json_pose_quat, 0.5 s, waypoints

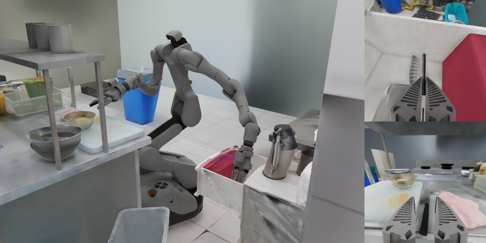R 411 11 88, 89 36 -29, 38 -93 1, 68. L -135 747 -260, 43 19 -88, 47 -88 4, 8. Base. Camera 840 1948 683, -45 -83 -34, -88 47 0
{"right": {"position": [0.411, 0.011, 0.088], "rotation": [0.113, -0.786, -0.157, -0.587], "gripper": 0.068}, "left": {"position": [-0.135, 0.747, -0.260], "rotation": [0.039, -0.940, -0.238, -0.240], "gripper": 0.008}, "base": [0.000, 0.000, 0.000]}

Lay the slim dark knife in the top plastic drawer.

{"right": {"position": [0.414, 0.008, 0.088], "rotation": [0.107, -0.789, -0.148, -0.587], "gripper": 0.070}, "left": {"position": [-0.133, 0.748, -0.281], "rotation": [0.037, -0.944, -0.240, -0.225], "gripper": 0.000}}
